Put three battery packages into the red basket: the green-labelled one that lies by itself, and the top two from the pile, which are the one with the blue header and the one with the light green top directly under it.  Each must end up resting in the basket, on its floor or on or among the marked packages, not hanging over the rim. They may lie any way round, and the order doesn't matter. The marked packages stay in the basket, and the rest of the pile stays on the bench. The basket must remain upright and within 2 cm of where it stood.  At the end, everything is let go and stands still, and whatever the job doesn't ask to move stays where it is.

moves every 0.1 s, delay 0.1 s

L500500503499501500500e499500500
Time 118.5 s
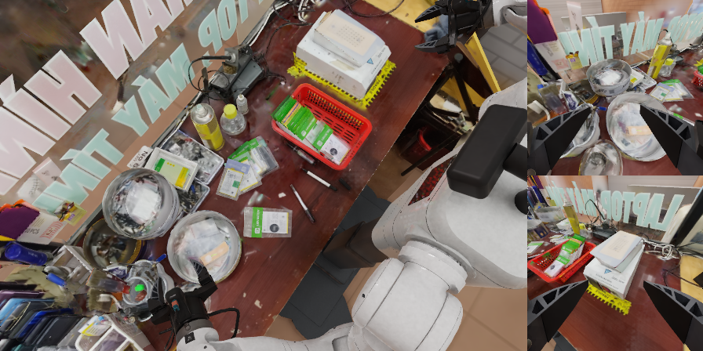C574 R605711419420559511513500599089e678643342 L442708251457559568586504551090e544699208

L501501511498504502500e496500499
L502501522496509504500e493499499
L504501532494513505500e488498498
L507502540493517507500e485497498
L511504546491521508500e482496498
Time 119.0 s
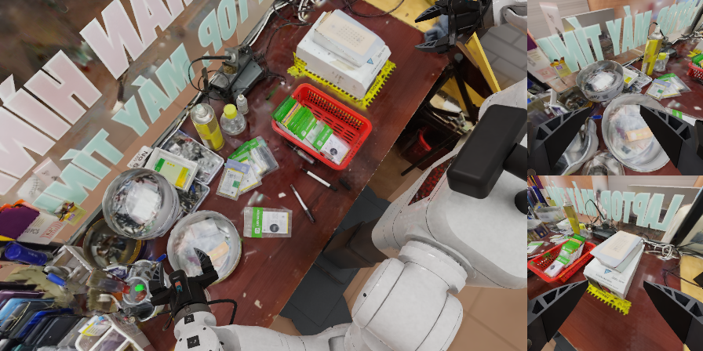C574 R605711419420559511513500599089e678643342 L444710261464562570592512537090e540698207

L516506550489523509500e480495497
L521508552488526511500e479494496
L527512552488528512500e478493496
L532516548487529512500e478492496
L537520542487531513500e477490496
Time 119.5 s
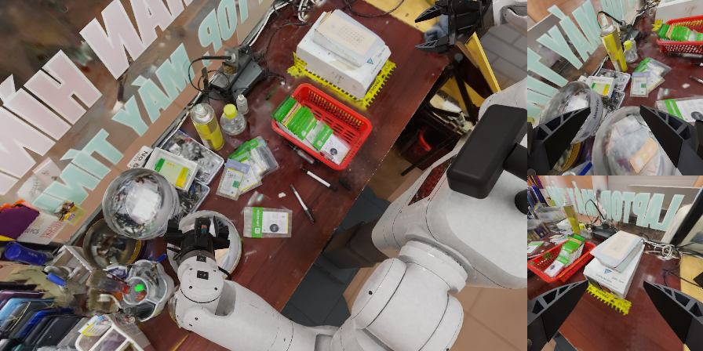C574 R605711419420559511513500599089e678643342 L456716289485573567592535482090e529695205

L540524535487532513500e477489495
L543529527486531512500e477488495
L545531518486531511500e478487496
L545533508486531510500e479487495
L543534499486530509500e480486495
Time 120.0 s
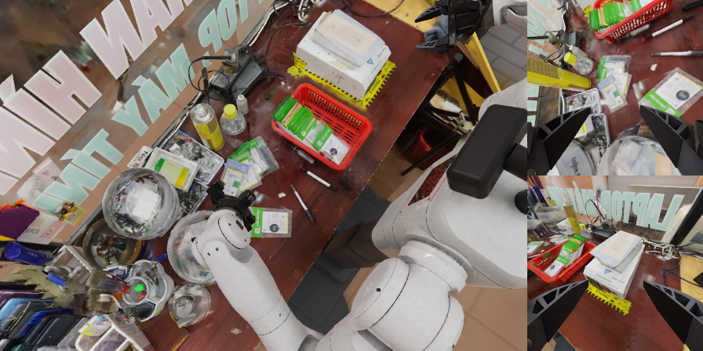C574 R605711419420559511513500599089e678643342 L477730301502585552561540432090e519689203

L541533492487529508500e482486495
L537532486488527506500e485487495
L532530481489524505500e487487495
L528526478490521504500e489488494
L523522477491517503500e491489495
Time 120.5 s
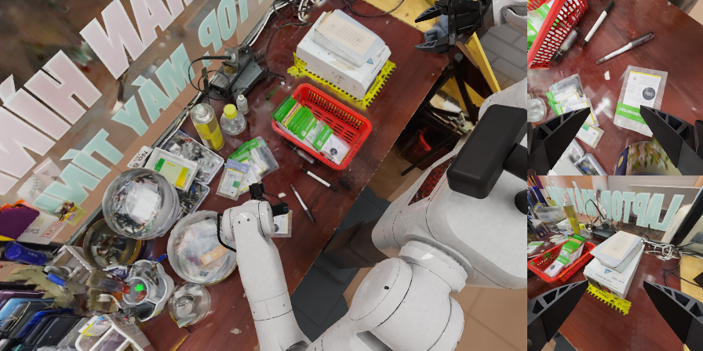C574 R605711419420559511513500599089e678643342 L496747295511595528515526405090e511683201

L518518480493514502500e493491496
L513513485495510501500e495494497
L507507491497506500500e497496498
L502502497e499498499
hold
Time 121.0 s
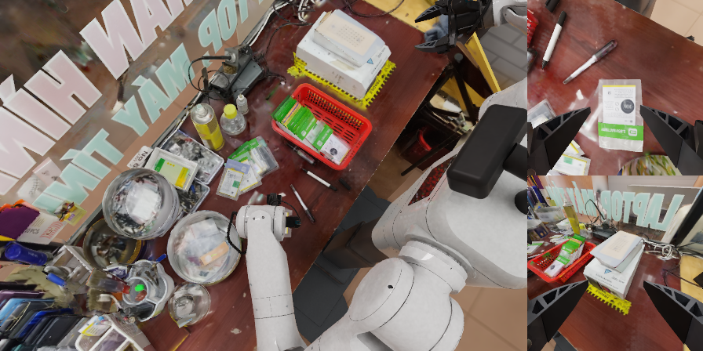C574 R605711419420559511513500599089e678643342 L504753288514598517496517402090e508680200

hold
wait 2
L500504499497500500500
L499507499493499501500
L499507502493499501500
L499507503494500500500e484498517
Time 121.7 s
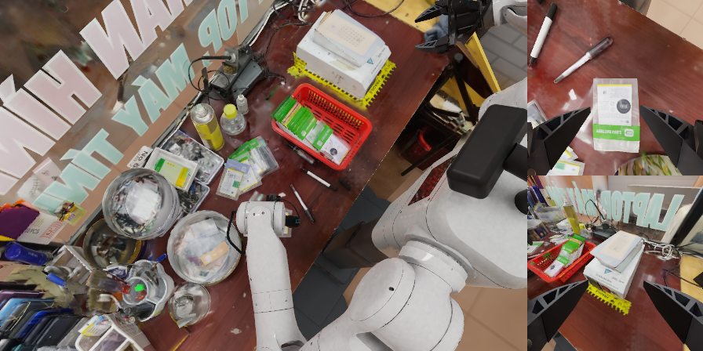C574 R605711419420559511513500599089e678643342 L503756287513599509496509400090e507682203

L498508502493500500500e481494517
L493506501492500501500
L497506503496500501500
L501507504e491494505
L502507501e488489502
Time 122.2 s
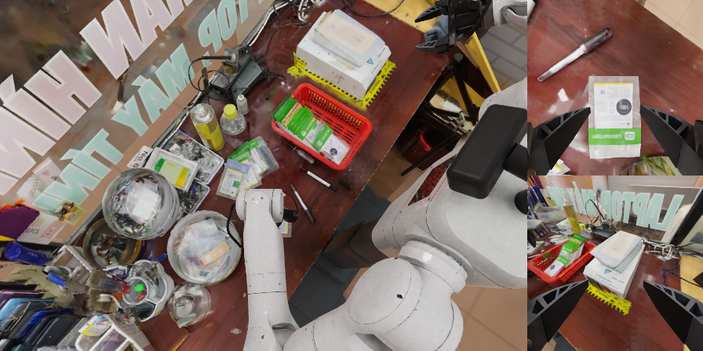C574 R605711419420559511513500599089e678643342 L503760287513599500497500400090e503682210

L497504499
L498502500
L499502500
L500502500500500500463e493493501
L500501500500500500463e493493501
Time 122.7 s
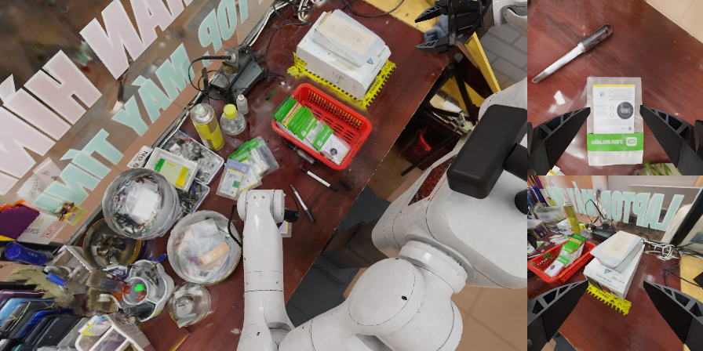C574 R605711419420559511513500599089e678643342 L504762287513599499497500400083e500679210

L497499500500500501477
L498499501500500500486
L500500501500500500486
L500500501500499500486
L500491501
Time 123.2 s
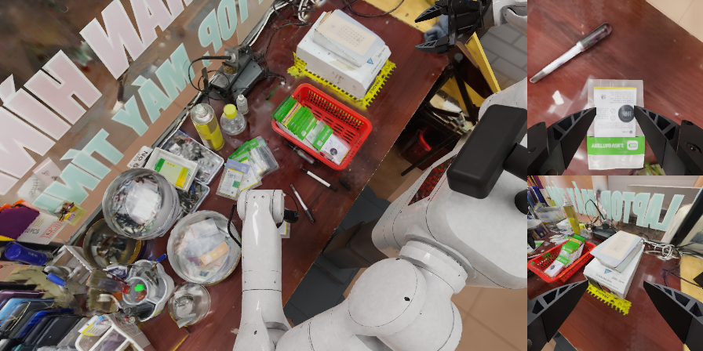C574 R605711419420559511513500599089e678643342 L503762287513599499497499400068e497677211

L500482501
L501467505501503501490
L503457509501506502490e482480505
L508454521503511505490e478481517
L509455527503517508490
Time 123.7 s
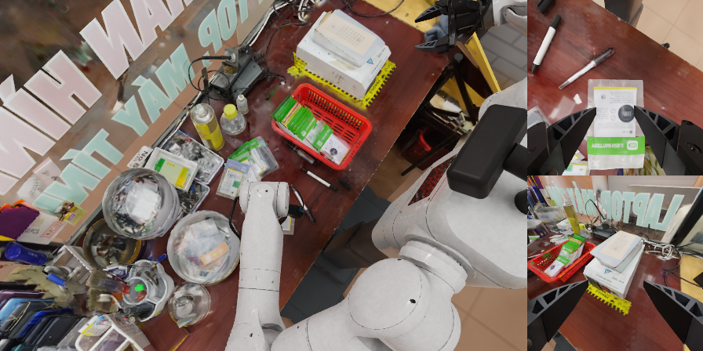C574 R605711419420559511513500599089e678643342 L506748289512599499491500400068e494673213

L516460535503519507490
L516464538503518507490e471466550
L507478525503511505490
L499491510502504503490
hold
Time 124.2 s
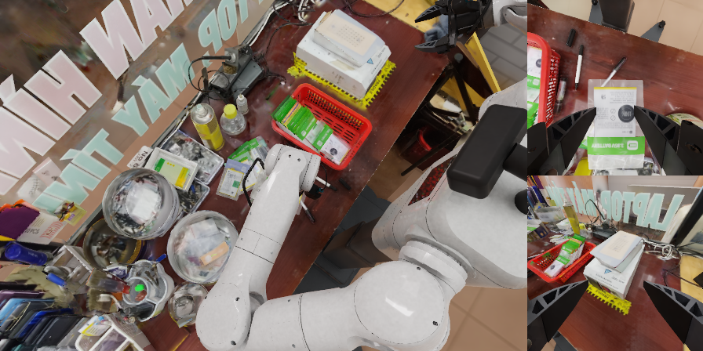C574 R605711419420559511513500599089e678643342 L512732303502600501466502406068e483662229

hold
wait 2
L502500504e499500504
L511501513501502498490e499500514
L522501525501504495490e498499528
L532501535501505494490e498496542
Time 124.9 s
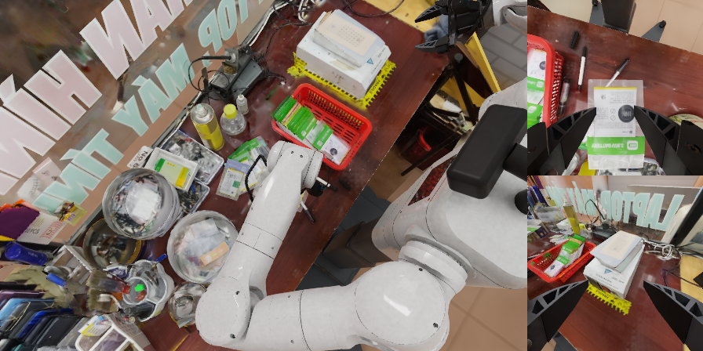C574 R605711419420559511513500599089e678643342 L515733306505600501464503407068e483662233

L539501542502507495490e500492553
L544500544501508496490e504487561
L545500545500508498490e510481567
L542501544501508501490e516474568
L538503540501508504490e523469566
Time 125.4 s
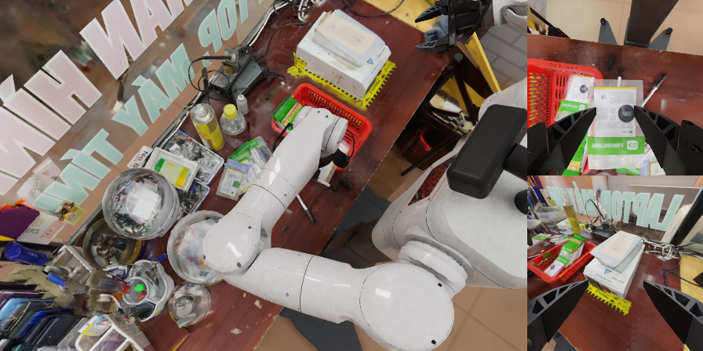C574 R605711419420559511513500599089e678643342 L537734327513599501455507411068e485656261

L531504537501507507490e529467563
L523504535501506510490e535466557
L516504533502505511490e537468548
L510503530503504511490e536471538
L505502526504503510490e532476529
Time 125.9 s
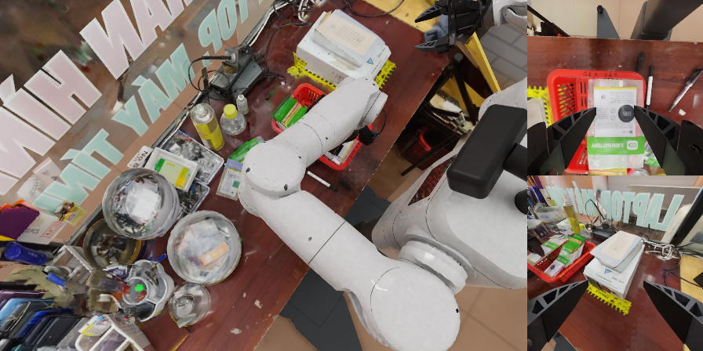C574 R605711419420559511513500599089e678643342 L550737345500600502446502416068e499641289

L502501520503502508490e526482520
L500500512502501505490e516490511
L500500506e506496504
hold
hold
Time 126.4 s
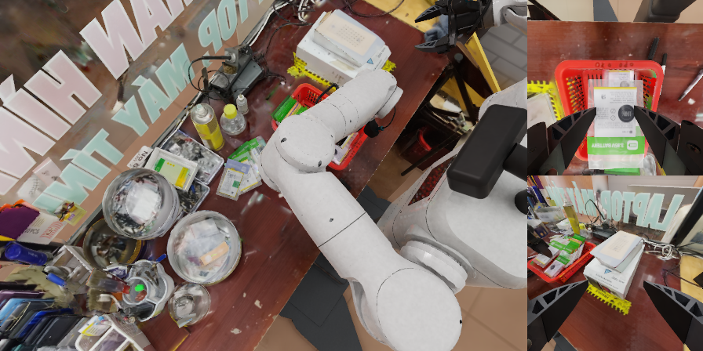C574 R605711419420559511513500599089e678643342 L551737352491599506443500418068e509634297

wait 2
L500505500
L501510500
L501513500
L502513500500501500490
L502513500e500517498
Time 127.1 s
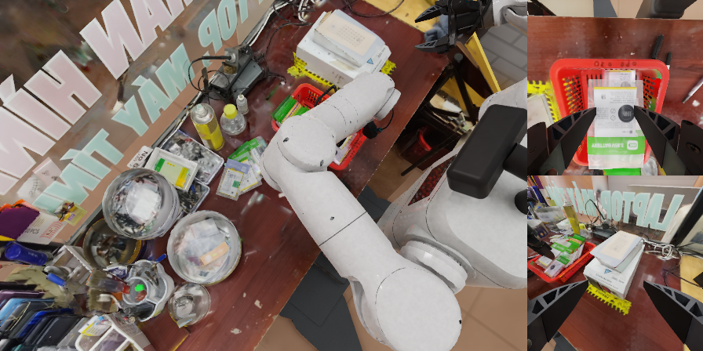C574 R605711419420559511513500599089e678643342 L551741352491599507444500417068e509636297

L502513499e499520497
L503514498
L502513499
L501513500499501499490
L502513500
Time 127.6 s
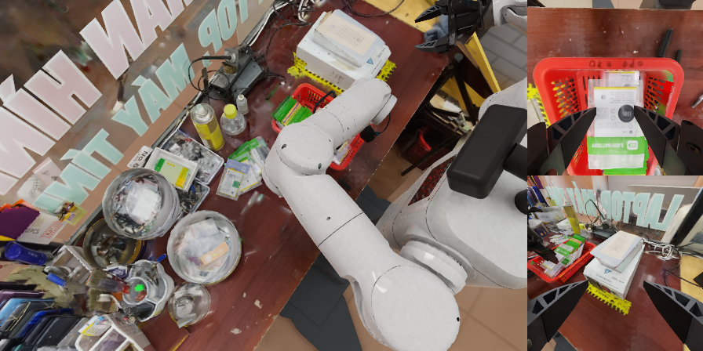C574 R605711419420559511513500599089e678643342 L551748352491599506443500418068e510644297

L501514500e501517497
L502514499e501519496
L504512498
L501510499
L500507499
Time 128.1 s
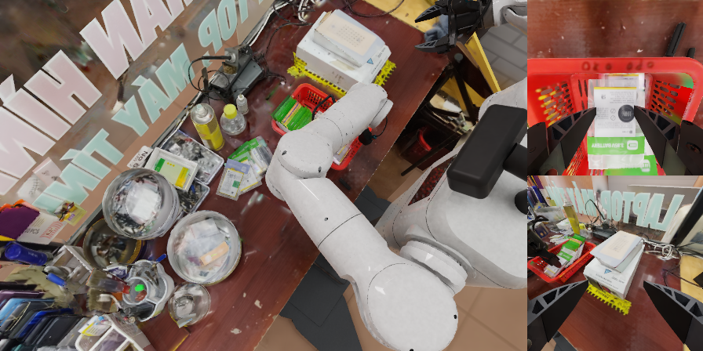C574 R605711419420559511513500599089e678643342 L551754353491599506443500418068e511650296

L501506499
L501504500e499511496
L501503500e498512495
L502502498500500499515
L500501499500500500515
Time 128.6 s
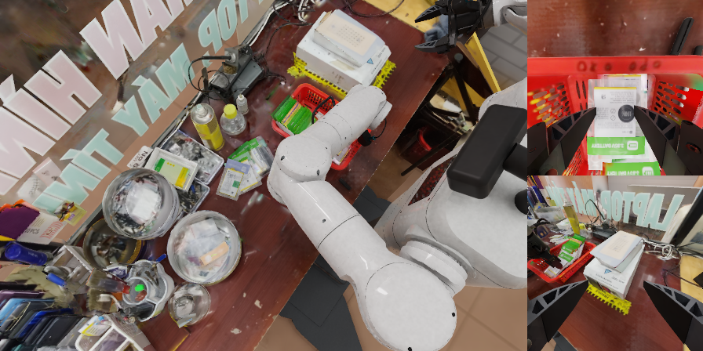C574 R605711419420559511513500599089e678643342 L552755353491599507442500419069e511653296

L500500499500500500511
hold
hold
hold
hold
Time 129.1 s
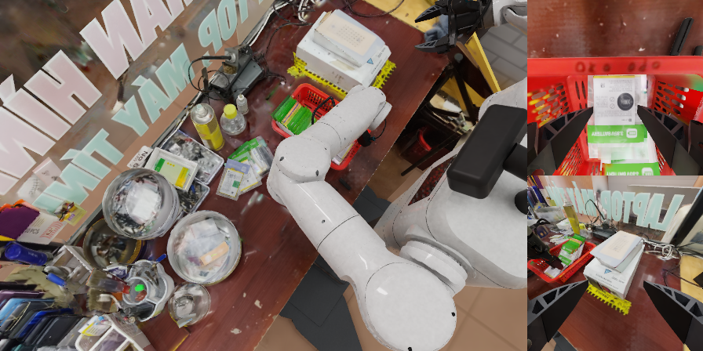C574 R605711419420559511513500599089e678643342 L552755352491599507442500419082e511652295

L500488500
L500475500
L497459501501498500500
L494449500501496500500
L483449496501490498492
L472454491502484497492
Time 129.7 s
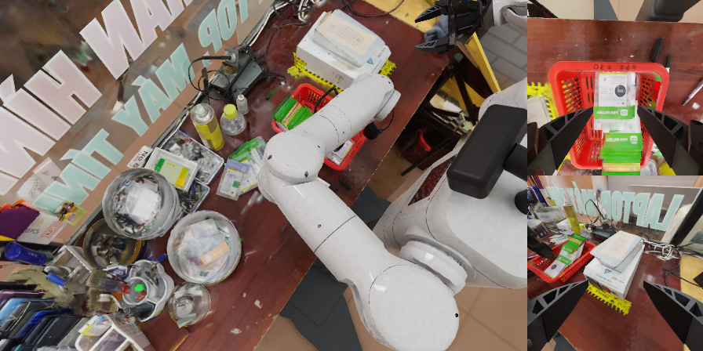C574 R605711419420559511513500599089e678643342 L551738351492600506446501416080e505644293

L464462488502481497500
L463467486502482496500
L477482491501490498500e482484482
L491494498500497500500e496489496
hold
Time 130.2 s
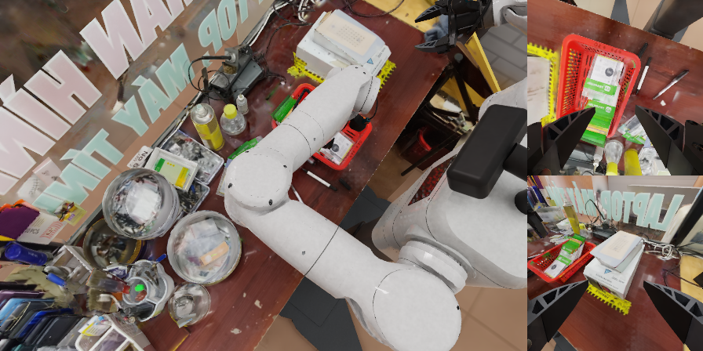C574 R605711419420559511513500599089e678643342 L537723345495600506470505405075e492636282

hold
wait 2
L498502499500499499500e498500498
L492507497499494496500e494501493
L481513493498487494500e489501486
L470517490498481492500e484501478
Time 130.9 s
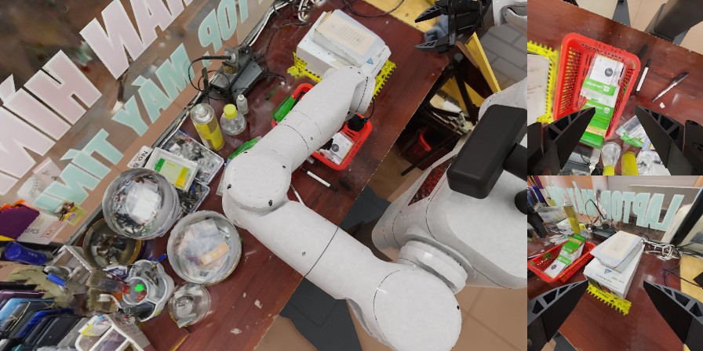C574 R605711419420559511513500599089e678643342 L536725345499600505476505403075e491635280

L461521487498476490500e481501471
L452523485498470489500e479502466
L444524482499466489500e480502461
L437525479500463491500e481502458
L431526474500460493500e483502456
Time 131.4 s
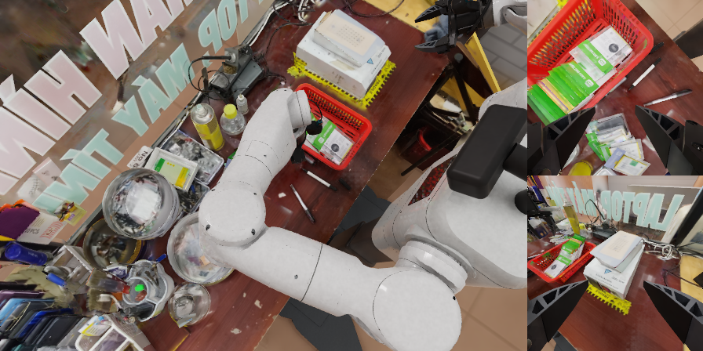C574 R605711419420559511513500599089e678643342 L514736338516598508527504404075e482636265

L428525469500460494500e486502455
L427524462500461496500e489501456
L430522458500462498500e493501458
L437520456499467500500e496501463
L447516460499473501500e498501469
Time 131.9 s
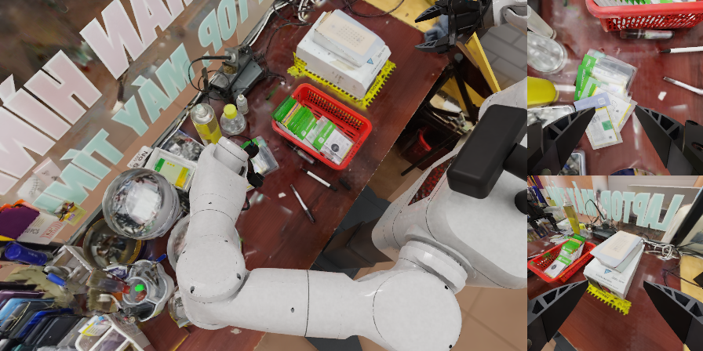C574 R605711419420559511513500599089e678643342 L480748321514597521583500444075e476636244

L462512467499479500500e499501477
L478507478499487500500e500500486
L491503490499495500500e500500494
L498501497
hold
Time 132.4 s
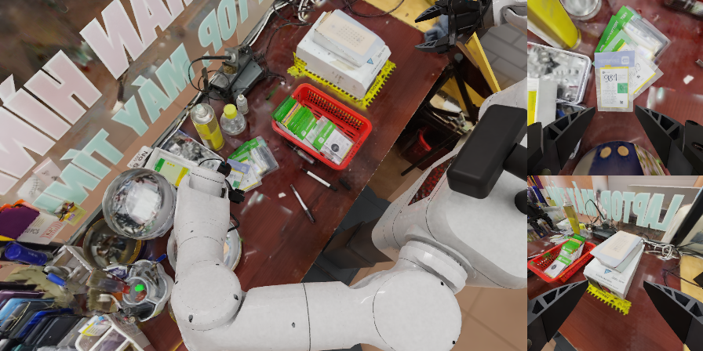C574 R605711419420559511513500599089e678643342 L466752310508597523595500468075e476637236

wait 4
L500504501
L501509502
L502511503
L502511504
L501511504
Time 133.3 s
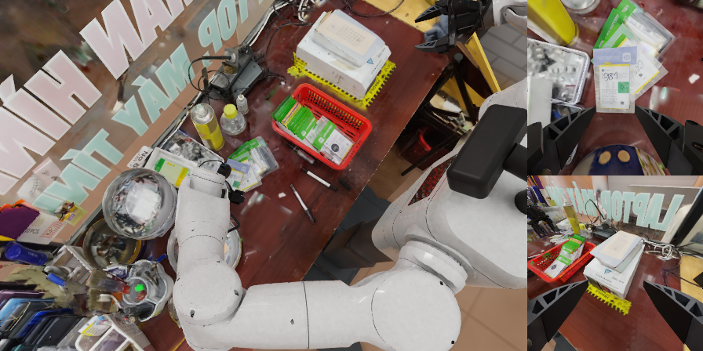C574 R605711419420559511513500599089e678643342 L466756310508597522595500468075e476639237

L502512504
L502511504
L502509504
L502506503
L502505502
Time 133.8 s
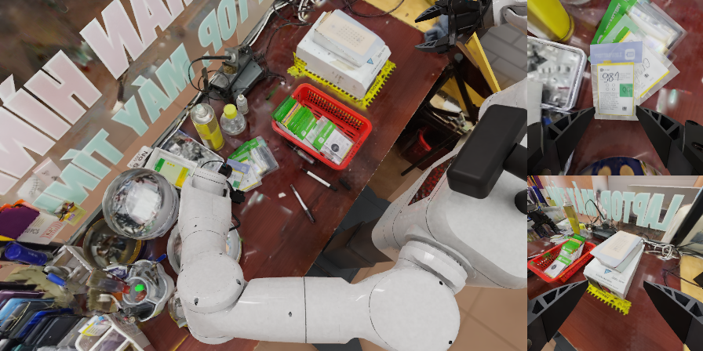C574 R605711419420559511513500599089e678643342 L466760311508597522595500468075e477642240

L501503502
L501502502
L501501502500500500470
L501501502500500500470
L501500502501500500483
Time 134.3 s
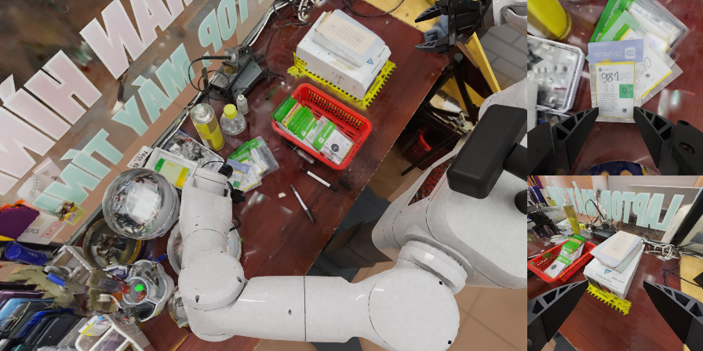C574 R605711419420559511513500599089e678643342 L466761311508597522595500468060e477643240

L501500502501500500486
L501500501500500500486
L500500500500500500486
L500492500
L500484500
L506470504500495500490
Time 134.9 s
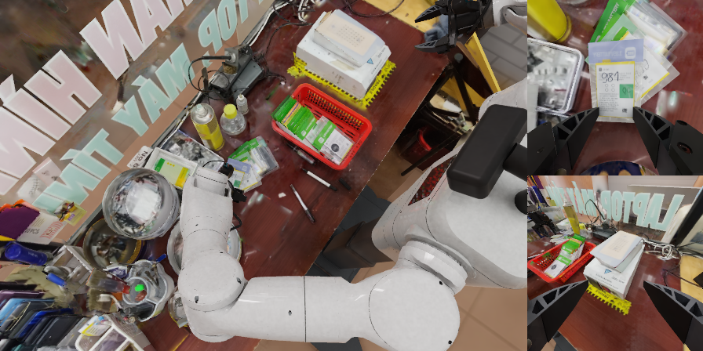C574 R605711419420559511513500599089e678643342 L467760311508597522595500468059e477642239

L513460507500490500490
L526457515502486501490
L535459518502482501490
L544462519501482499490
L545466519501483499490e500496506
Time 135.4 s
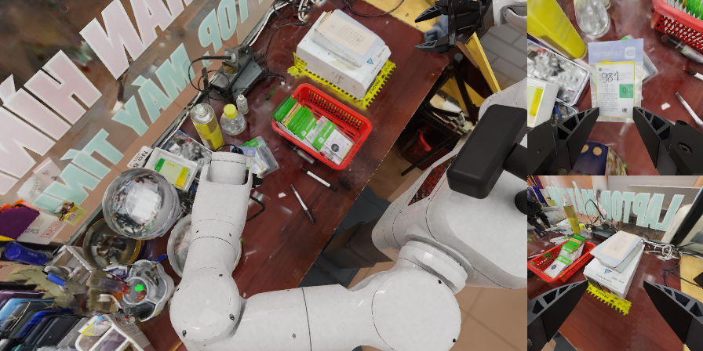C574 R605711419420559511513500599089e678643342 L478741317500597523600501494059e476637233

L546469519501483499490e499489516
L543468518500483500490
L525480512501491500490
L508493505
hold
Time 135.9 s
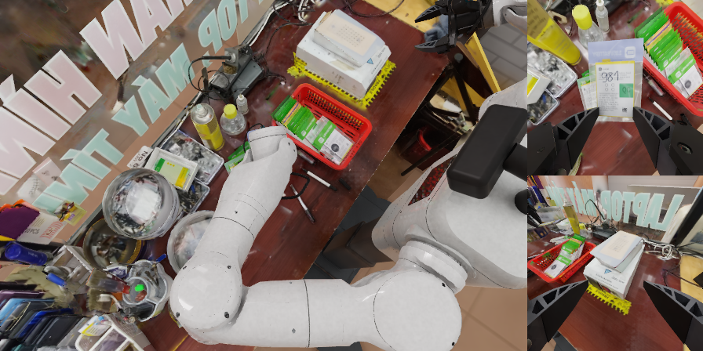C574 R605711419420559511513500599089e678643342 L496728324496597523598499520059e476635239

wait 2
L500500502e500500502
L503501509501499501490e500500508
L508503517503497501490e501502516
L514505523504496500490e502503523
L520507528504495500490e504505529
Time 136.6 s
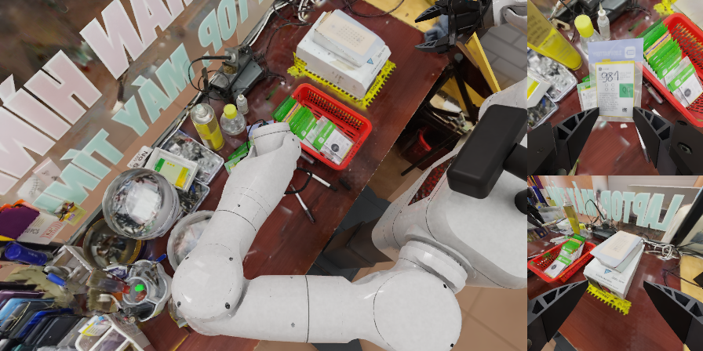C574 R605711419420559511513500599089e678643342 L498728330494596527597500524059e476635244

L524508532504493501490e507507536
L529509533505491500490e510508540
L533510532505490500490e513508542
L537511529503490500490e517509544
L541511526502489500490e521510546
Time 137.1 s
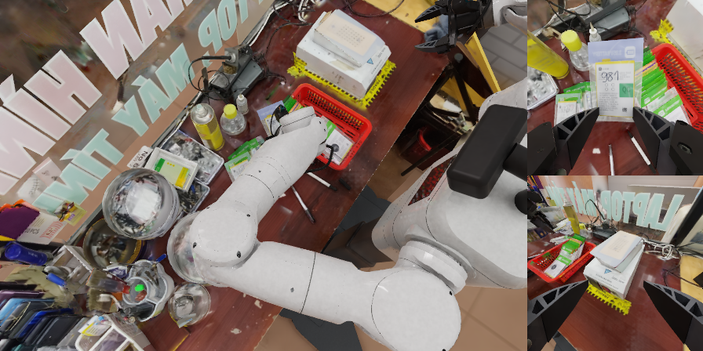C574 R605711419420559511513500599089e678643342 L512732348486593534590497543059e482639264

L543510521502487500490e525510545
L546510515501487500490e528510543
L548510509500487500490e531510540
L548509503499487500490e533509537
L547508498499488500490e534508533
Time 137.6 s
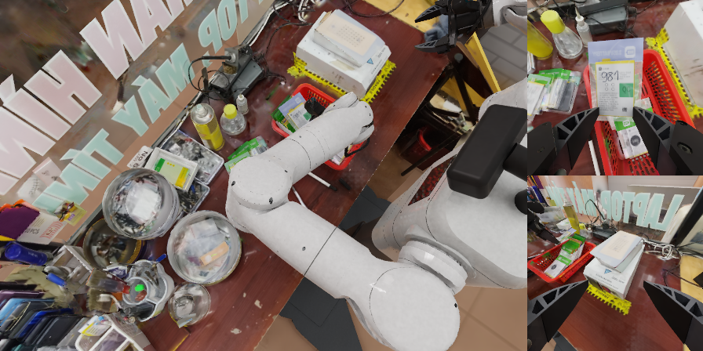C574 R605711419420559511513500599089e678643342 L531736355477592532576497565059e494643283

L545506494498489500490e533507528
L542505490497490500490e532506524
L537504490498491500490e528505520
L531503490498493500490e524504515
L523502492498495500490e518502510
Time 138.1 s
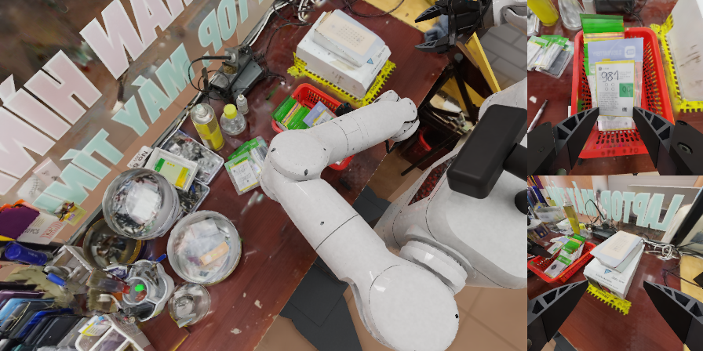C574 R605711419420559511513500599089e678643342 L550738351471593523561499579059e508646296

L514501495499497500490e511501506
L506501498e504501502
hold
hold
hold
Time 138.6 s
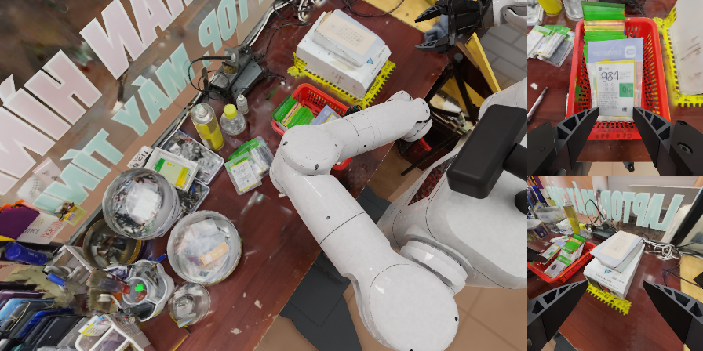C574 R605711419420559511513500599089e678643342 L555739350470593521557500582059e513647298

hold
L500506499
L500511499
L501514500
L501514500
L501514500
L501514500
